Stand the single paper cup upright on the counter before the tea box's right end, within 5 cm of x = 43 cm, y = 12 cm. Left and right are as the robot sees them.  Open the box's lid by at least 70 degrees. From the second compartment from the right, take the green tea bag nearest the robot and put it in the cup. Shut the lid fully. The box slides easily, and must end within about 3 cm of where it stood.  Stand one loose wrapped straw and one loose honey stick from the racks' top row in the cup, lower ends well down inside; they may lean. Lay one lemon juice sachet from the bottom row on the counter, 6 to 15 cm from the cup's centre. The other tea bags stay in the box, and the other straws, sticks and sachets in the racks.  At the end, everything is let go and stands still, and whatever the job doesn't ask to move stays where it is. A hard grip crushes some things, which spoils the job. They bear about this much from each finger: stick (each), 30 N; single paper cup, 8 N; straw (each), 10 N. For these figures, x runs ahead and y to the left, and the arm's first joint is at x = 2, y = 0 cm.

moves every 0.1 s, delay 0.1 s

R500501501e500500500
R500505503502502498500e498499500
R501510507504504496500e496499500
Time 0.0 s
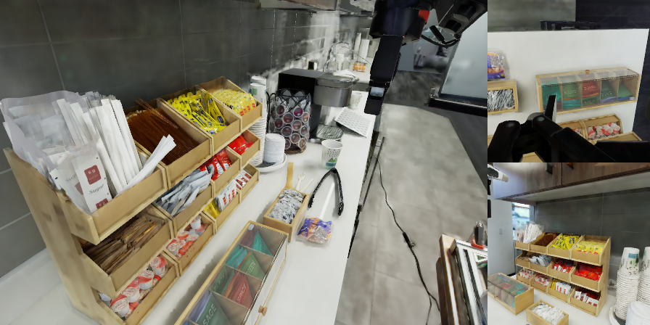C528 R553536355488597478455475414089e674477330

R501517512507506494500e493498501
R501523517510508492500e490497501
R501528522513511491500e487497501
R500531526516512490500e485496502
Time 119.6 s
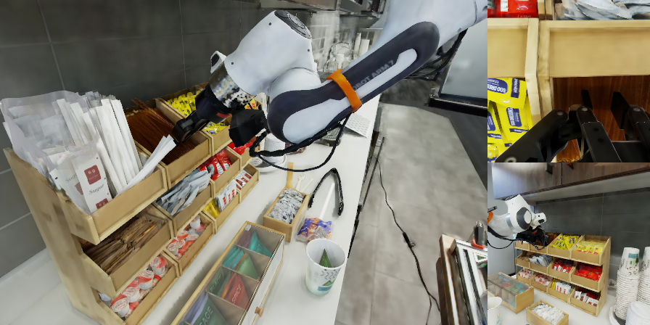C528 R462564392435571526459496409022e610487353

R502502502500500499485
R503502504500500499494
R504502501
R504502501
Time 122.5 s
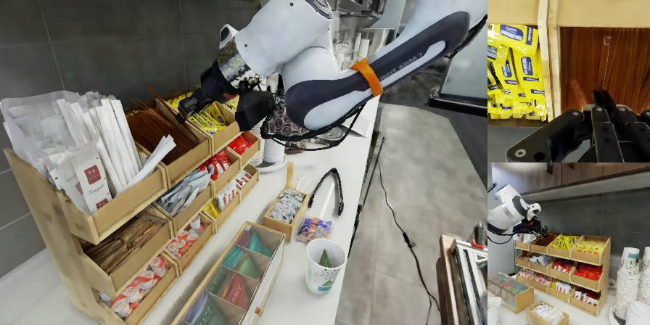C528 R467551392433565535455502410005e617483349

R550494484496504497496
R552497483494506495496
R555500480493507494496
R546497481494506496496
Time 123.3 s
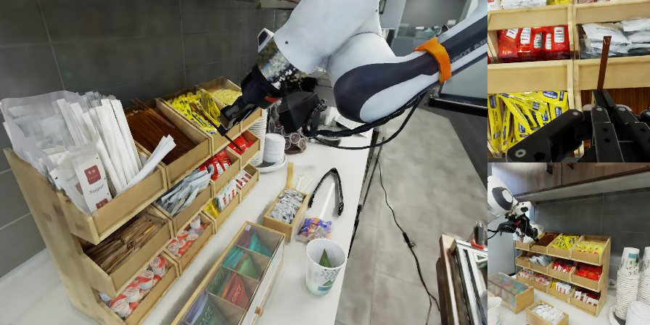C528 R490556386447577535445500416005e635476345

R546509475487508489496
R541507478489507490496
R542508478488507490496
R543509477487507489496
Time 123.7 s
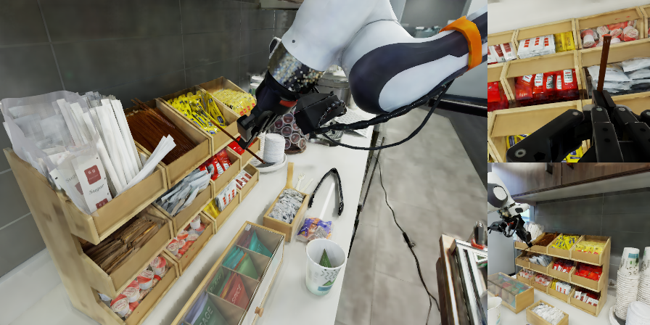C528 R502561381461587530437498422005e640475344

R539507479488506491496
R539508478488507490496
R541509478488508490496
R537507479489507491496
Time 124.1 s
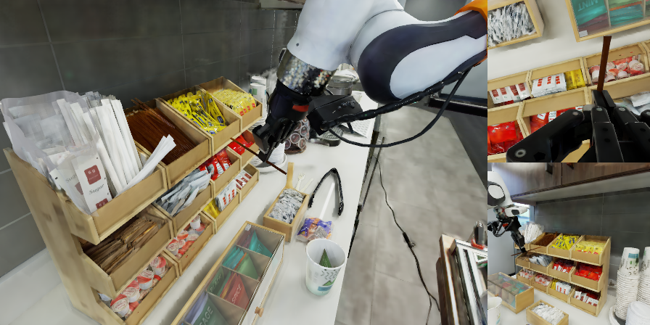C528 R513567377475594522431498428005e643475344

R538508478488508491496
R540509477487509490496
R535508480488508491496
R534508479486509491496
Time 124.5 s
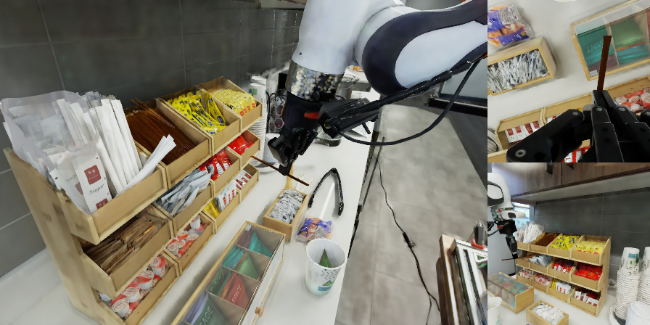C528 R524572372489599513425500433005e645474344

R534508478483510490496
R531508477480510489496
R527507477478510489496
R521506478477510489496
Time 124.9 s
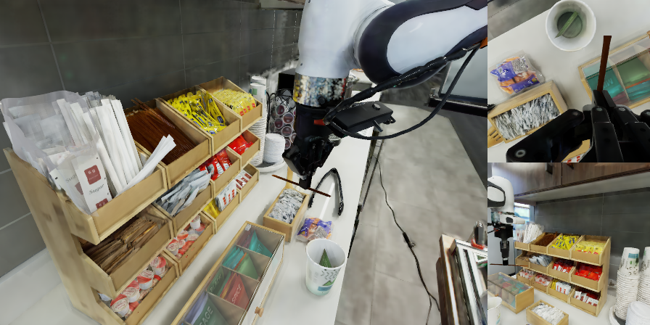C528 R535577366503600496419500441005e645475344

R515506480477509489496
R509505482477509490496
R505505483477509490496
R504504484477509490496
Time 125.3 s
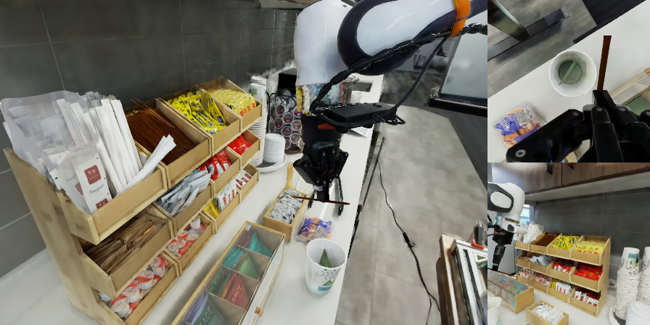C528 R542580359514595472414498450005e642475346

R504504485477509489496
R504504486477509489496
R503504487477509490496
R502504489478509490496
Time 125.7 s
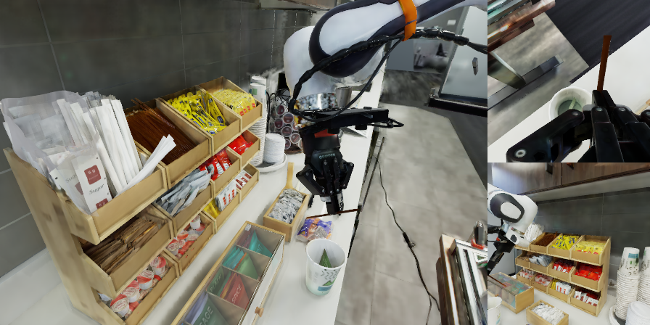C528 R546583353522583448409497458005e634477348

R501503491481508491496
R500501493484507493496
R497499497489505496496
R497497498491505497496
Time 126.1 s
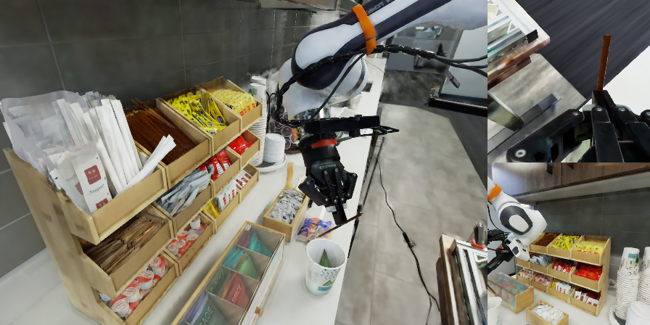C528 R549585349525569432406499465005e626479350

R497496498491505497496
R498496497491505496496
R499497498490505496496
R499498498491505496496
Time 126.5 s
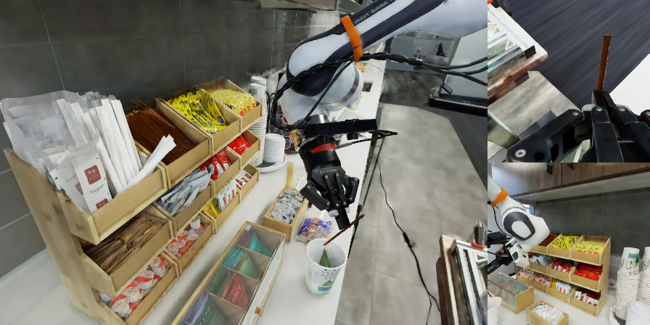C528 R550586347525561425405500468005e623481351

R497498501494504497496
R495497503497502498496
R494495504
R494494504
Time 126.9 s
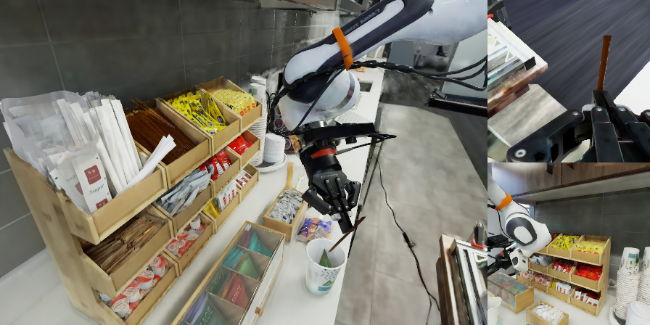C528 R551587346525556421405501470005e620482352

R494494504
R494494503
R495495503
R497497502
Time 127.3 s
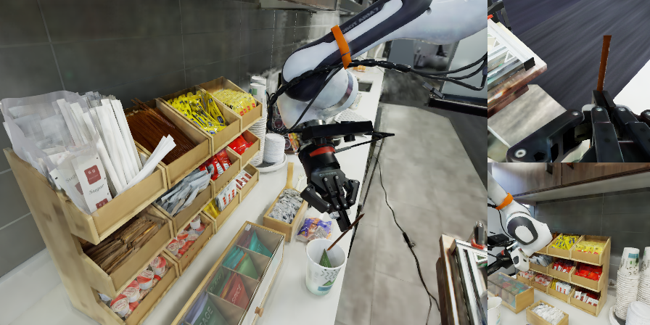C528 R550586347525555421404501470005e620482352

hold
hold
hold
hold
hold
